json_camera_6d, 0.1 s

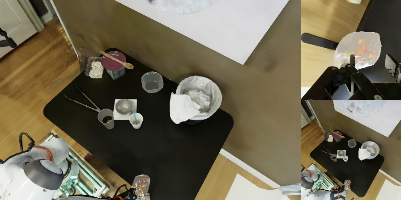R -93 530 1079, 17 -8 98, 10 -99 -10, 54. Camera 1291, 2 -47 -88
{"arm": {"position": [-0.093, 0.530, 1.079], "rotation": [-0.980, -0.118, 0.160, 0.103, -0.990, -0.099], "gripper": 0.054}}

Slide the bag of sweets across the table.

{"arm": {"position": [-0.093, 0.568, 1.087], "rotation": [-0.949, -0.233, 0.211, 0.155, -0.931, -0.329], "gripper": 0.055}}
